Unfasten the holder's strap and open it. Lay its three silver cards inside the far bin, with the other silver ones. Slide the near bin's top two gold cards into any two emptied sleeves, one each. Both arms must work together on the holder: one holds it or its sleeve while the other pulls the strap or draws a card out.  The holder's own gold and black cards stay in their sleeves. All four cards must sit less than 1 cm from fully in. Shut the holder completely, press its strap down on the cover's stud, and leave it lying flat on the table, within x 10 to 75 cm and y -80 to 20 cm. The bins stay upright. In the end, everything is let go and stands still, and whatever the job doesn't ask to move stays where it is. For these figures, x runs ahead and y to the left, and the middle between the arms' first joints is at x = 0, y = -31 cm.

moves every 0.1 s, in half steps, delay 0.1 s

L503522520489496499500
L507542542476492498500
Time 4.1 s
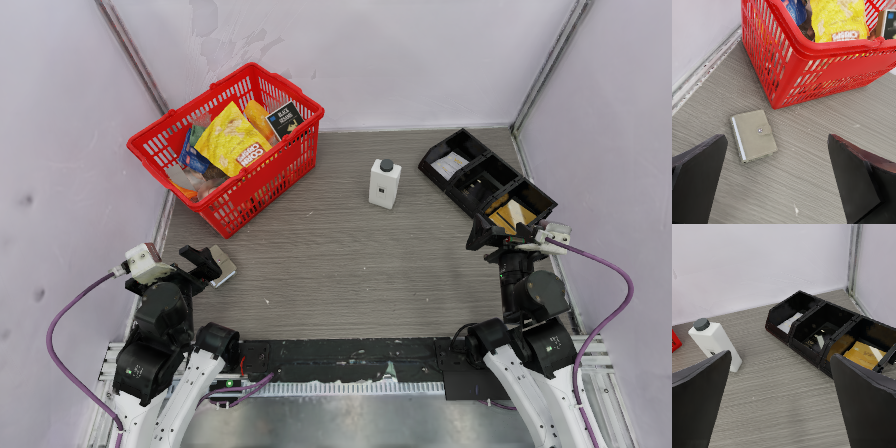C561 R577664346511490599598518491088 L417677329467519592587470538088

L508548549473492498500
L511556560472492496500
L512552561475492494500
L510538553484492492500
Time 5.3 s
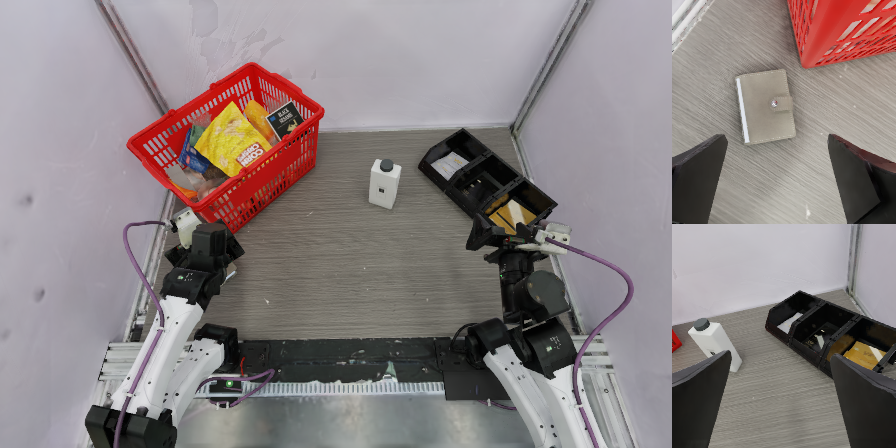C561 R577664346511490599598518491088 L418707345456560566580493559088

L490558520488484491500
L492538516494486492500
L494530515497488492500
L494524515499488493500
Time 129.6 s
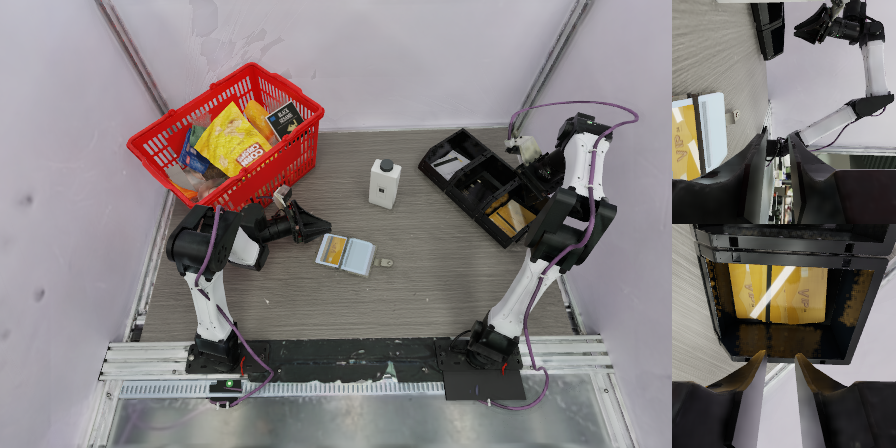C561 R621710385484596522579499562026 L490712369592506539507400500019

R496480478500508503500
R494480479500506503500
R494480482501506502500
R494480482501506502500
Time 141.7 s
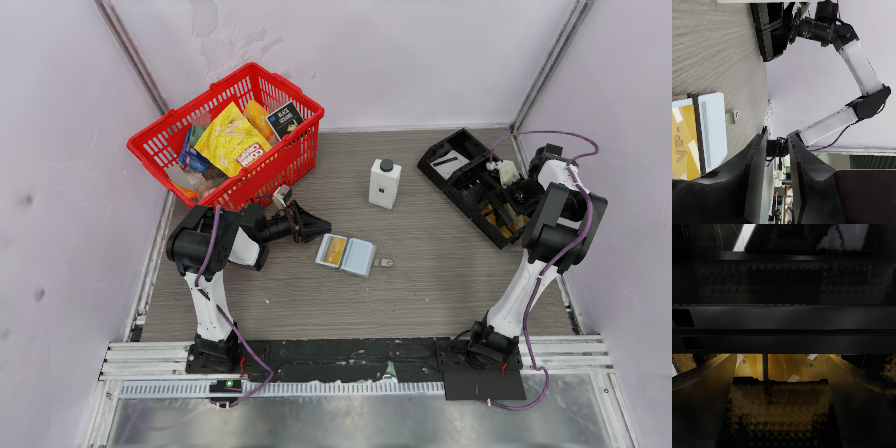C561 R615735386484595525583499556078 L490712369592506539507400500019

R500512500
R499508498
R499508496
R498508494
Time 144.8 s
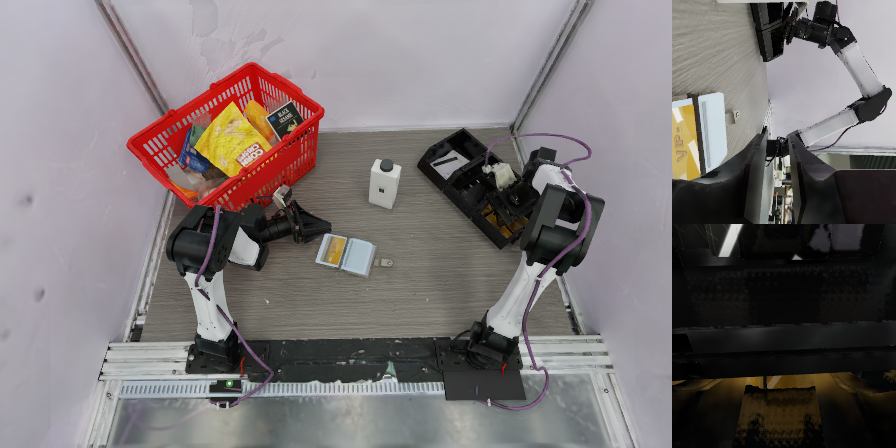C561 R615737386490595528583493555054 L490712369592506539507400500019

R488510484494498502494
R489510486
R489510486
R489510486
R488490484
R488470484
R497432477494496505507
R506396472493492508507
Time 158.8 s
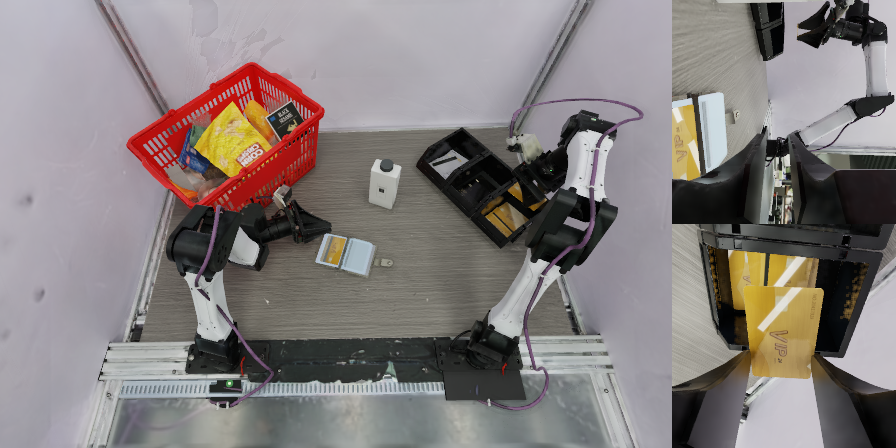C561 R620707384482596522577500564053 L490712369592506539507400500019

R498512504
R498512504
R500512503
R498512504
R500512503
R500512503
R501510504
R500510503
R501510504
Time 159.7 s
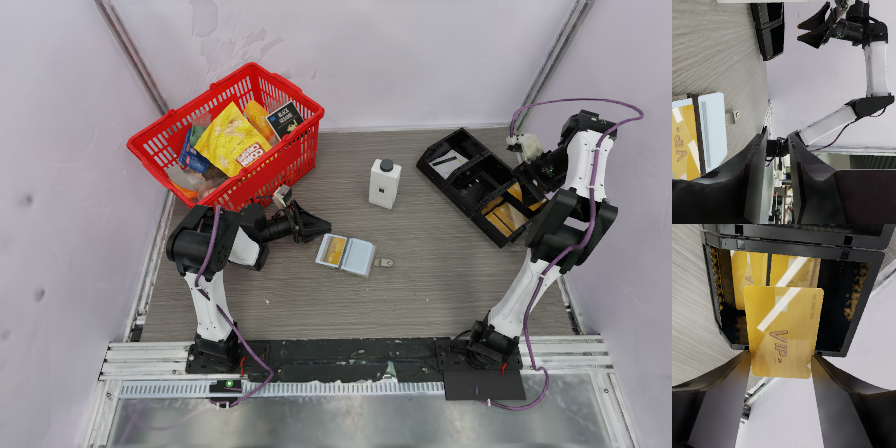C561 R620707384481596521577501564053 L490712369592506539507400500019

R500506503
hold
hold
hold
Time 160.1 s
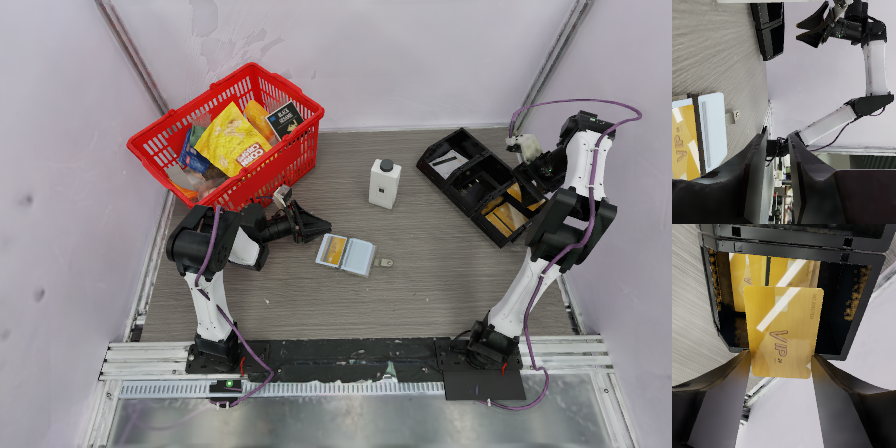C561 R620708385481596521577501564053 L490712369592506539507400500019

hold
hold
hold
hold
hold
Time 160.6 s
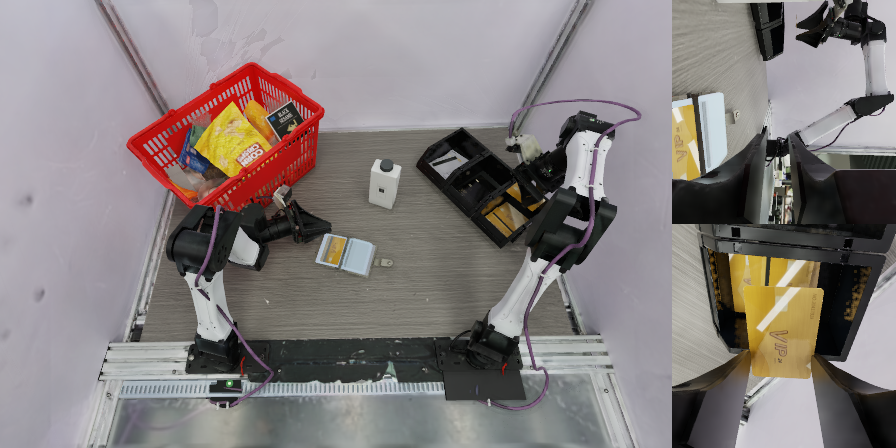C561 R620708385481596521577501564053 L490712369592506539507400500019

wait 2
R472492494500510500500
R445488487500520500500
R418480482502526499500
R436462489506524495500
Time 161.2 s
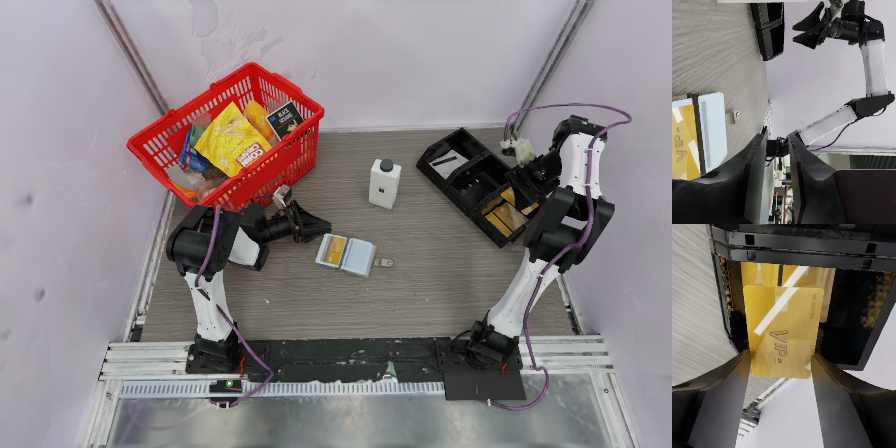C561 R614711383479596518579506561053 L490712369592506539507400500019

R442450494511528491500
R448456492508534491500
R437468483504538492500
R450472488504530492500
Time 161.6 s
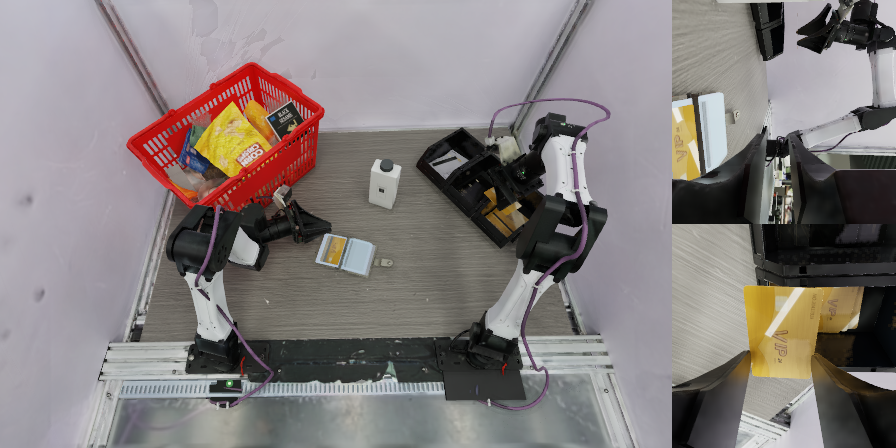C561 R602707381481596521585505552053 L490712369592506539507400500019

R446470489505532491500
R447468490507534492500
R438470485505538491500
R451470490507532492500
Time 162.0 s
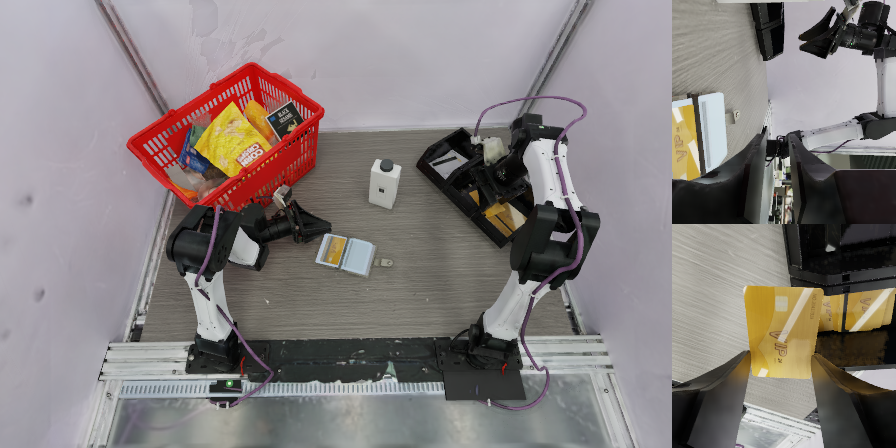C561 R589705378485597522591505540053 L490712369592506539507400500019

R449472489507534492500
R447476488507536492500
R437480483505540491500
R451480490508532491500
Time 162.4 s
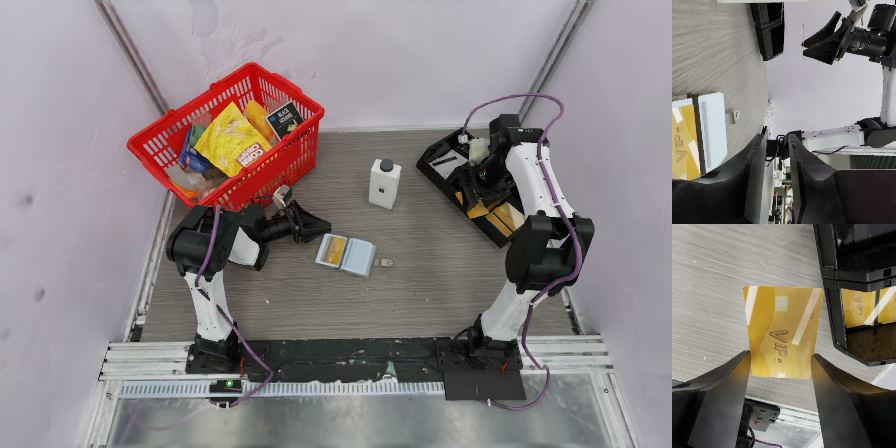C561 R579704376488597522595505530053 L490712369592506539507400500019

R450480491509532493500
R451482490509534493500
R441486485508534491500
R451486490509526493500
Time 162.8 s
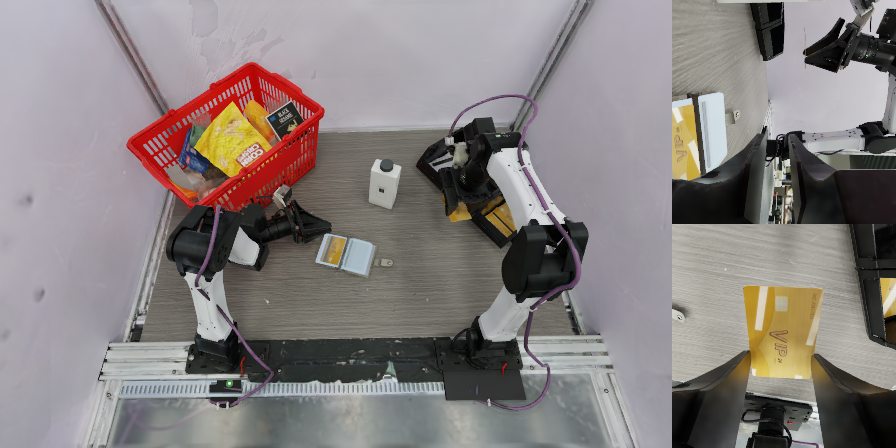C561 R566703373492597523598504518053 L490712369592506539507400500019

R450488491509526493500 L509498498
R451490490509530493500 L515498496500498497500
R442494487511530491500 L522498496
R451492490511524494500 L519498495
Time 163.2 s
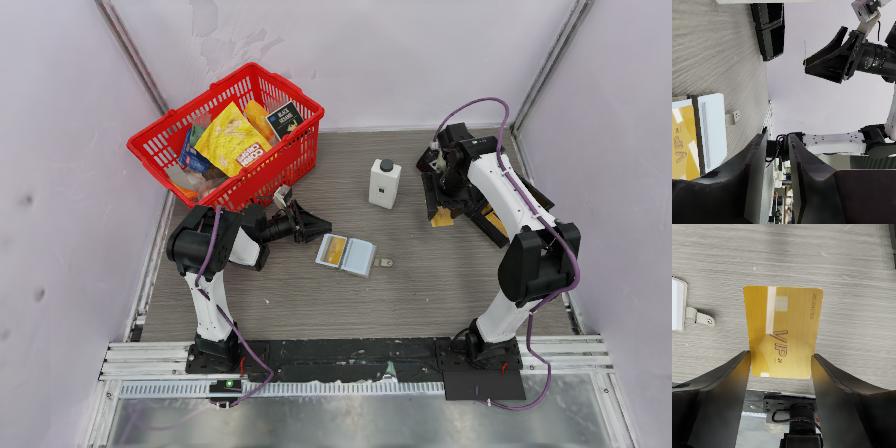C561 R556704370495597522599503511053 L491712369592506539507400499019

R453494491511526494500 L518500497
R452494494514528495500 L516502498498494497500
R441498490512530493500 L519502495498494497500
R451498492512524493500 L516504495496496498500
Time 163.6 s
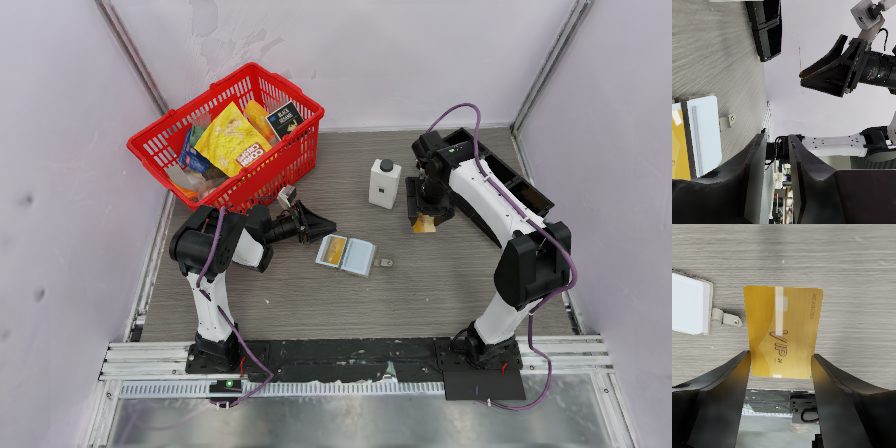C561 R546705366497597522600502503053 L494711368592505540506400498019

R449500494511526494500 L515506493496496498500
R451504495511528494500 L515508496496494498500
R441510492509530493500 L518506494496494498500
R450510498509524493500 L517508492496496498500
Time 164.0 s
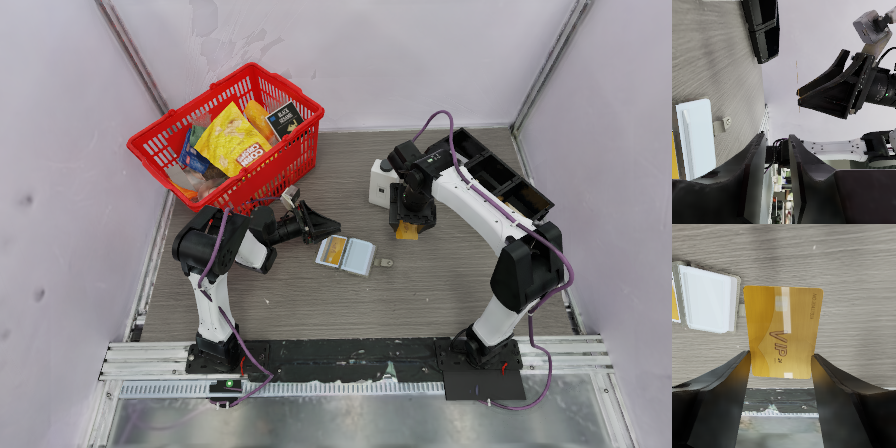C561 R533706361499597524600502494053 L497710367591504541505400498019

R446512499509524493500 L515508493496494498500
R445506504509528493500 L515508496496494498500
R437504503512528493500 L518508494495494496500
R444500506511524494500 L515510493495496496500
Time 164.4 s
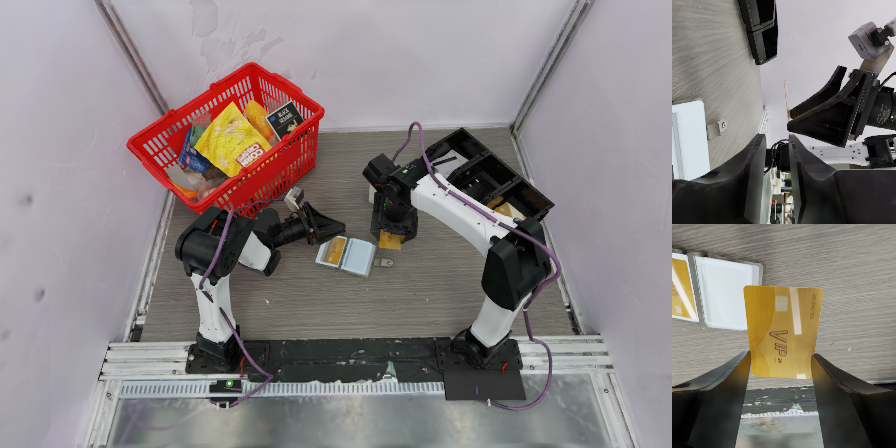C561 R524709358502597522599501487053 L500710367591503542504400498019

R457498503511522494500 L508510497494496499500
R468494507511522494500 L500512500494496499500
R473494508511520491500 L497512500496496501500
R476494508511518491500 L499512498
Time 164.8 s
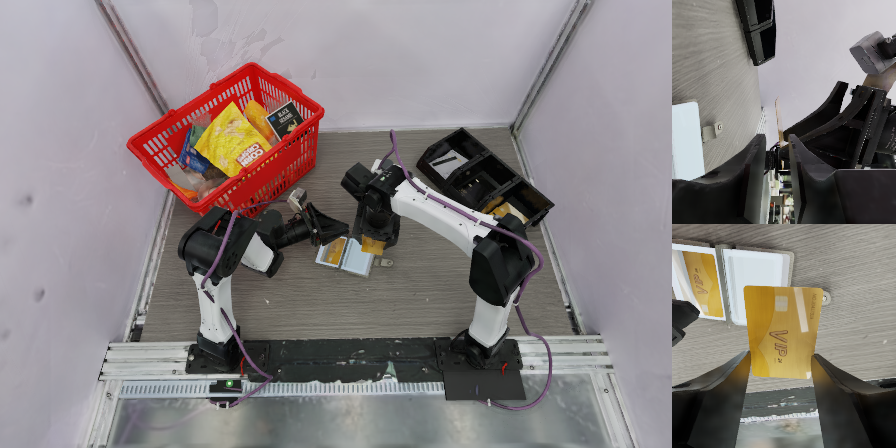C561 R514711355503597523598502479053 L501710366590503543504400499019

R483496508508514491500 L498512497
R491494512508512491500 L498510497
R495492514508512491500 L499508498
R495492514510510490500 L502506499
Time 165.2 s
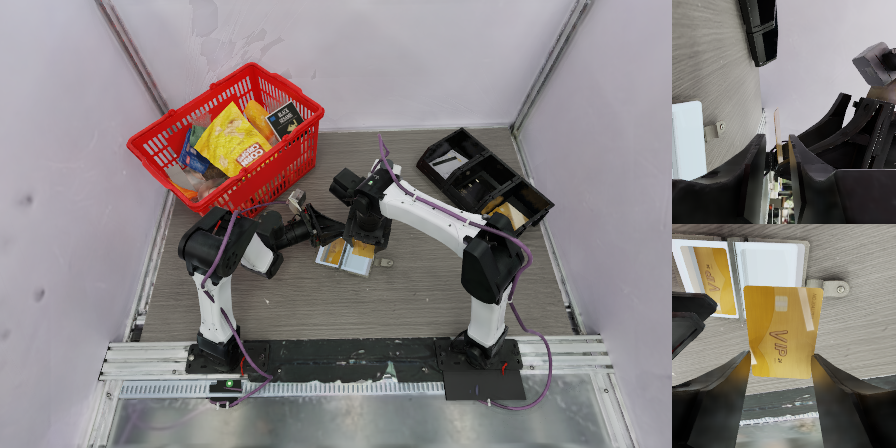C561 R510712354504597522597501475053 L501711366590504543504400500019

R496492511508508491500
R496492511508508491500
R500492513508506491500
R505490516511506491500
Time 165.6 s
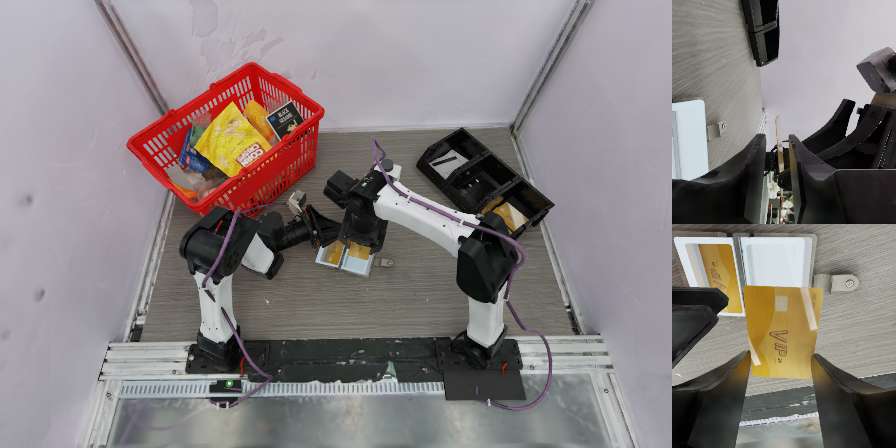C561 R507712353505597522596501472053 L501711366590504543504400501019

R509490515511504491500
R512490519510504490500
R513490517508502491500
R513490517508502491500
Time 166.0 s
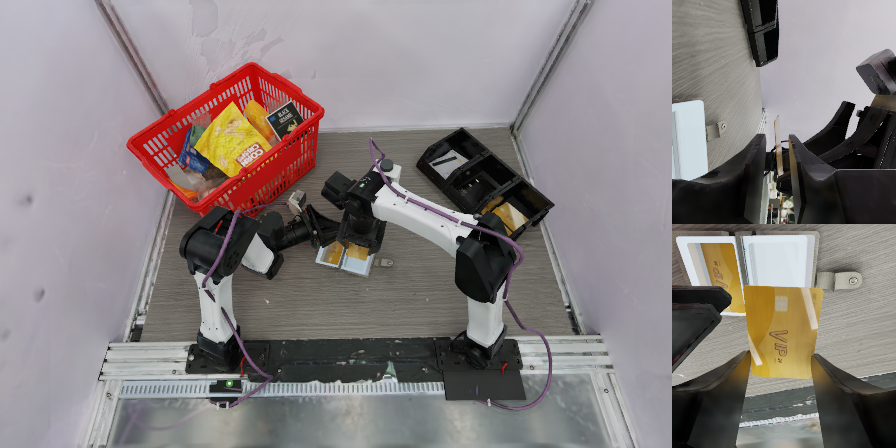C561 R507712353506597523596501471053 L501711366590504543504400501019

R512492516509502493500
R510494513505502494500
R506498508
R504500505
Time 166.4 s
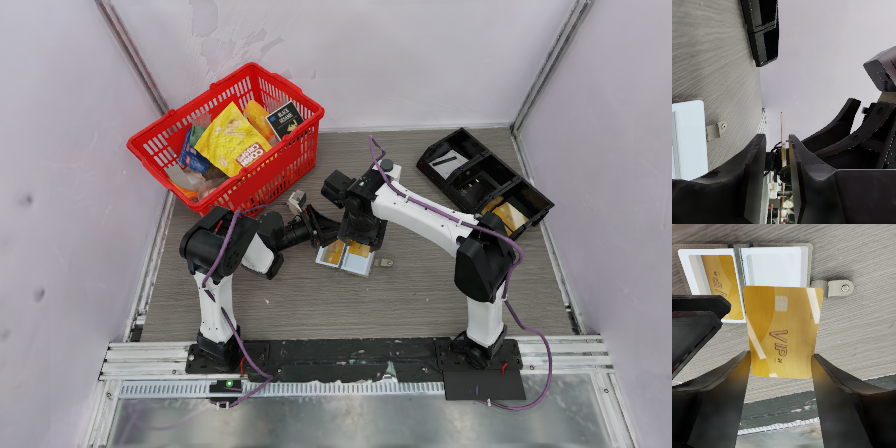C561 R508711355509596526596499470053 L501711366590504543504400501019

hold
hold
hold
hold
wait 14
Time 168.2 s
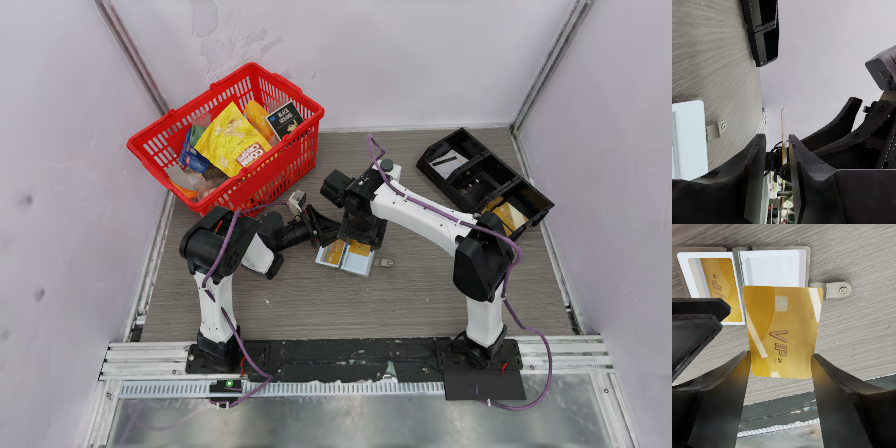C561 R508711355510596526596498470053 L501711366590504543504400501019

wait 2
L508494497499500496500
L515490496498500494500
L515490496498500494500
L516492498
L514494502
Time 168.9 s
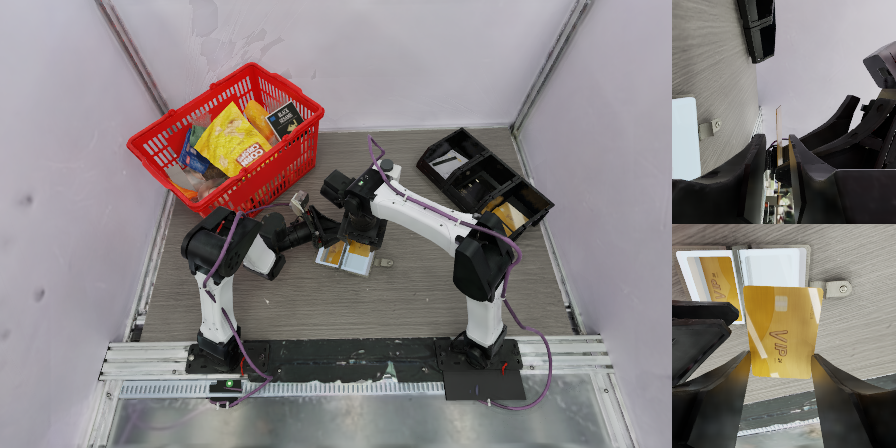C561 R508711355510596526596498470053 L503710365591503542502400502019

L514496502502496496500
L517496502
L517496502
L515496503
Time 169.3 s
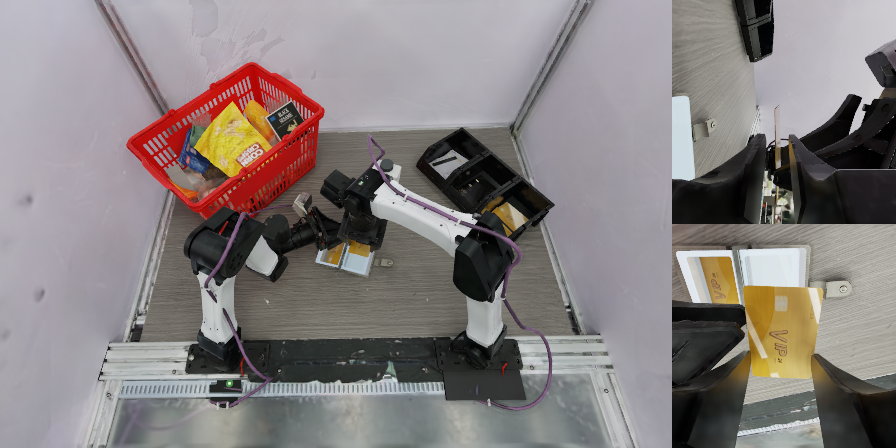C561 R508711355510596526596498470053 L505710363591502542501400502019

L511494507
L505494509
L501494512502496499480
L500494510502498499480
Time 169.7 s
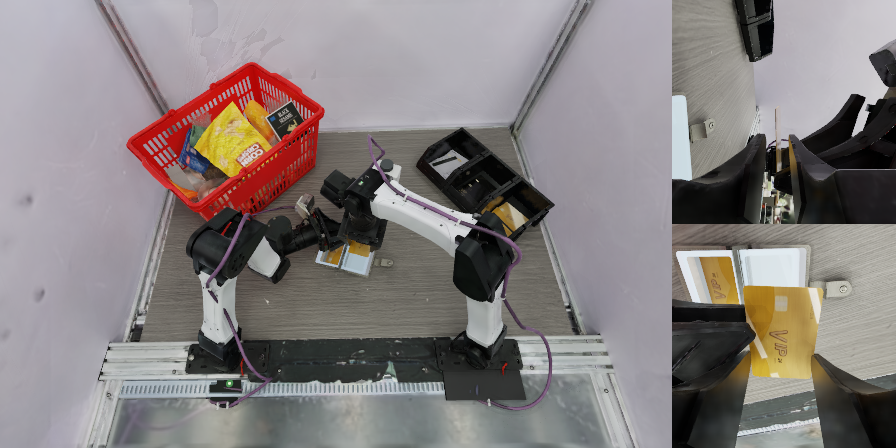C561 R508711355510596526596498470053 L506710363591502542501400503016

L502494509502498499488
L502494509
L502494509
L502494509
L502494509
L502494506
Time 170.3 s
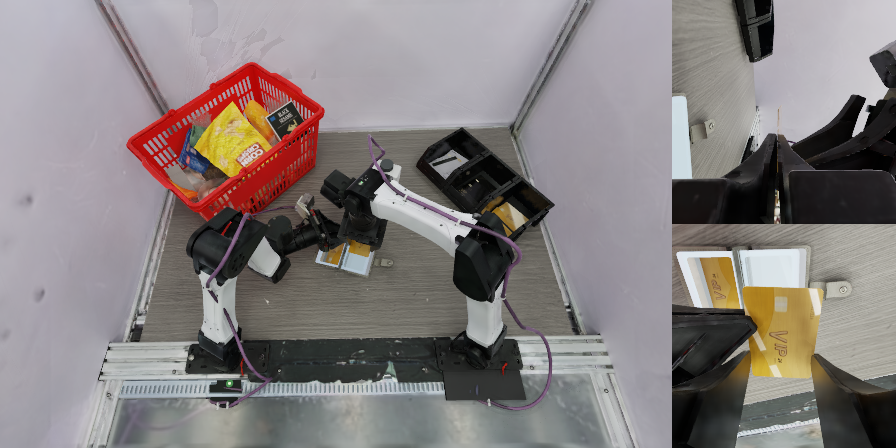C561 R508711355510596526595498470053 L507710363590502543501400503000

L502494506
L501494504
L501494504
L498494504
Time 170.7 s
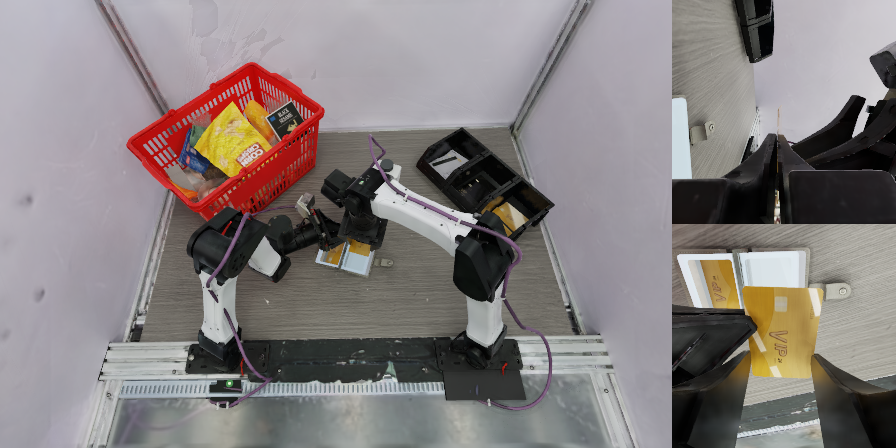C561 R509711356510596526595498470053 L507710364590502543501400503000

L500494503
L500494503
L501494502
L500496503
L500496503
L500496503
L500496503
L500496503
L500496503
L501496502
L501496502
L501496502
L500496503
L498496501
R500498497500500500514 L498496501
R500500497500500500507 L500496500
R500498497500500500505
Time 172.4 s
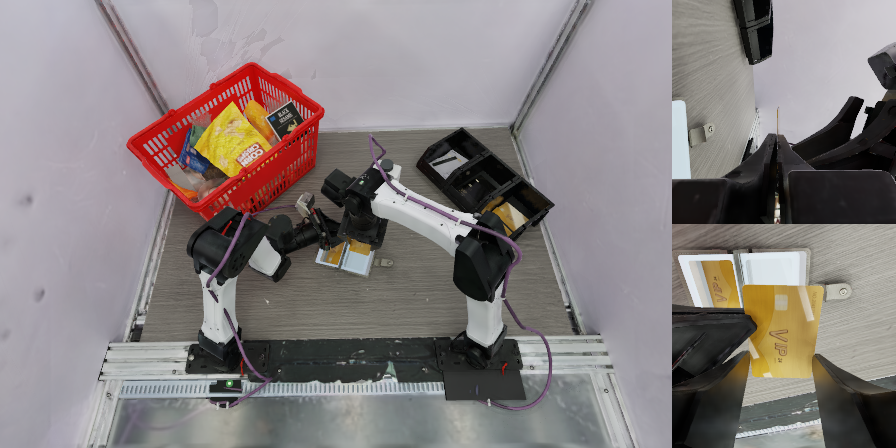C561 R508711355509596526595499470059 L507709365590501544500400501000

L499516486495504504500
R502496503 L498524481492506506500
R502498503 L498524481492506506500
R502498503 L497524482491506505500
R502498503503500498511 L498522484491504505500
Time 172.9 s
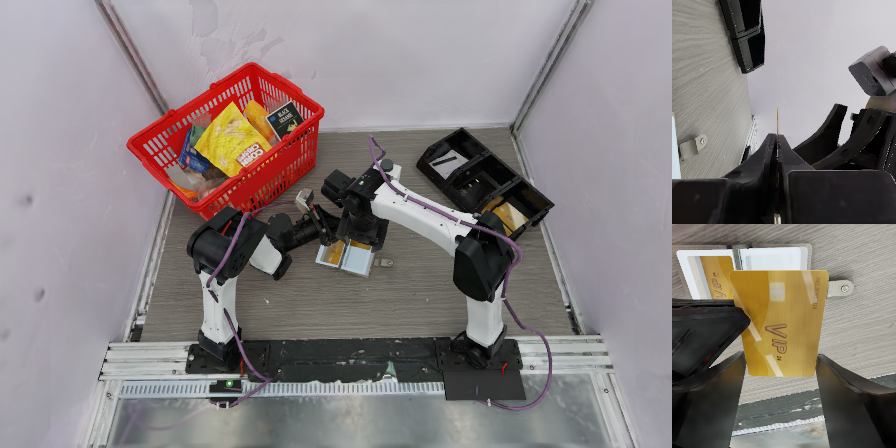C561 R508712355509596525595499470061 L507707366589498546499400499000

R502498503503500498511 L500518487494504505500
R502498503503500498508 L501512492495504504500
R504498505 L500506497
R504498505
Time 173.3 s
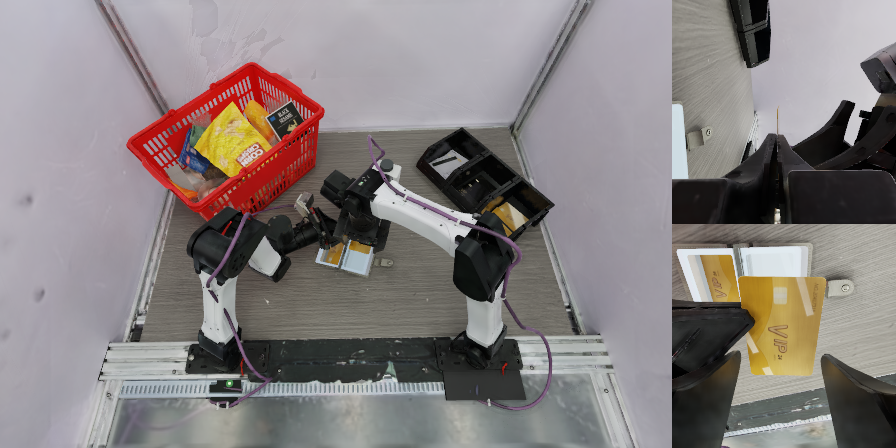C561 R508712355509596525596499471071 L507710364590501544500400502000

R502498503
hold
hold
R506478498
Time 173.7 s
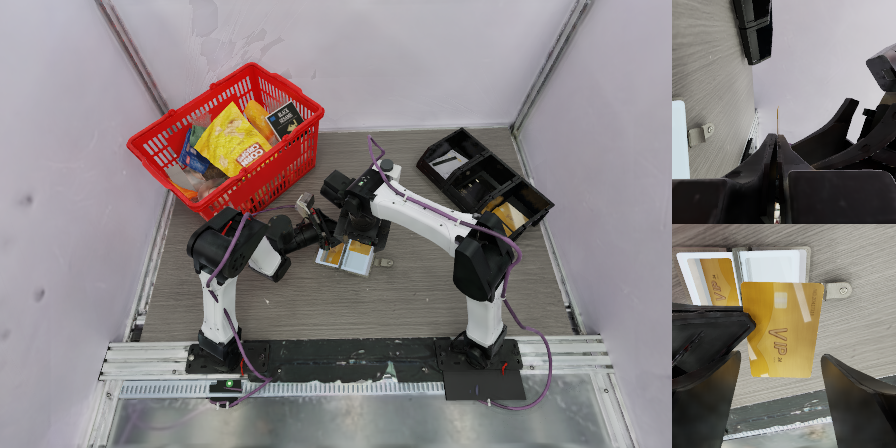C561 R508711355510596526595498470071 L507710364590502543501400503000

R510458497
R510458497505484504500
R510462500511468507500
R512474499513454510500 L472498509
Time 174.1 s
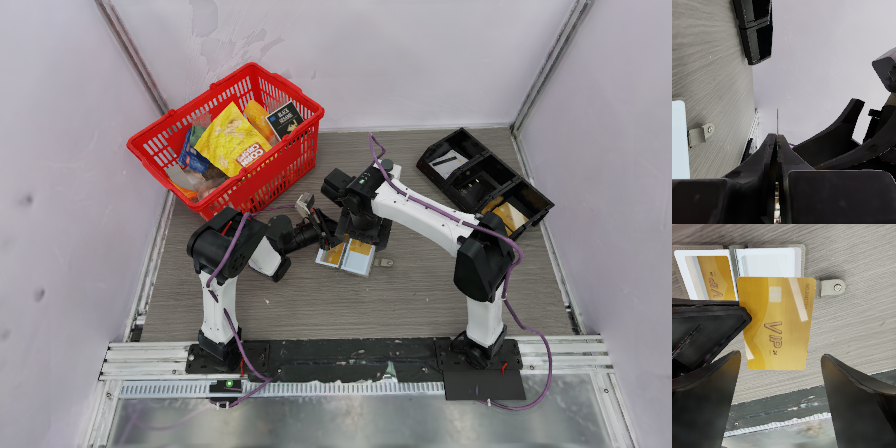C561 R509709354510596526596497472071 L507710364590502543501400503000

R510486500517444512500 L443498518
R502494506518440514500 L423502524
R495498509519438515500 L412506527
R489498511518436517500 L431520515505502509500
